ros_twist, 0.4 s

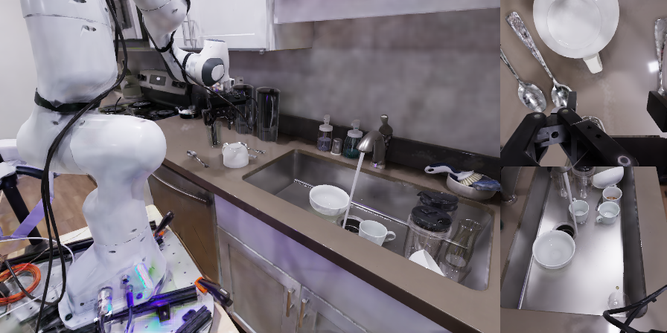R 467 365 139, 8 19 -98, -97 22 -4, 71. Camera -17 -500 467, 52 72 -46, 80 -60 -2

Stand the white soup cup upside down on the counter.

twist: {linear: {x: -0.021, y: -0.010, z: 0.044}, angular: {x: 0.48, y: -0.06, z: -0.26}}
gripper: {position: 0.088}
